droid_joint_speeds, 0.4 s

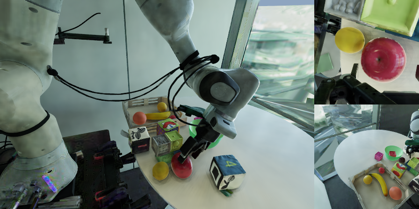R joints -7 25 -7 -119 0 117 59, 445 -125 60, -44 6 -90, 86 31 -40, 88. Camera 189 -449 493, 33 82 -47, 93 -36 4

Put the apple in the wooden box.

[0.00, 0.03, 0.00, -0.09, 0.01, 0.11, 0.00, 0.00]
